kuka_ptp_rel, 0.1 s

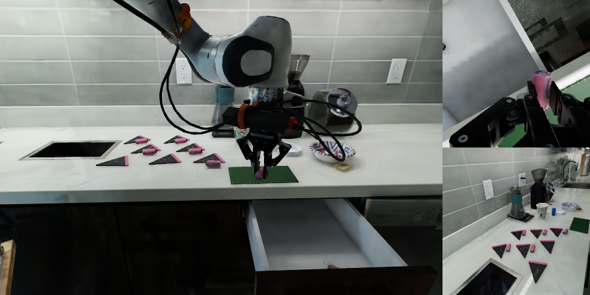R joints -2 27 -2 -102 0 130 -28, 657 -43 62, 1 0 -100, -42 91 0, 19. Camera 261 -426 351, 53 76 -38, 82 -58 0

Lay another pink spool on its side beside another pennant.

PTP_REL {A1 1.14, A2 -0.88, A3 0.04, A4 -1.53, A5 0.04, A6 0.76, A7 3.46}
GRIP(0.2)
